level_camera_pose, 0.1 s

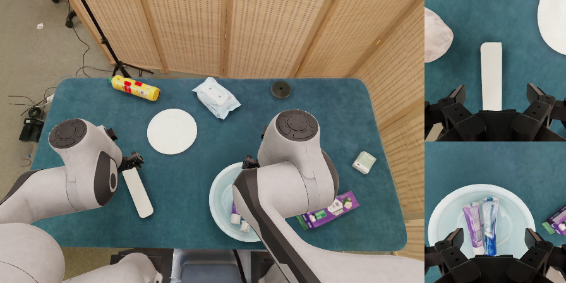R 152 677 156, 4 100 -4, 95 -5 -30, 85. L -289 720 174, -4 100 0, 87 3 49, 85. Camera 871, -1 93 37, 100 1 0
R538669289504600496595495470085 L428680294496600500587503549085

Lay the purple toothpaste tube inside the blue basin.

R538667287503600495597496474085
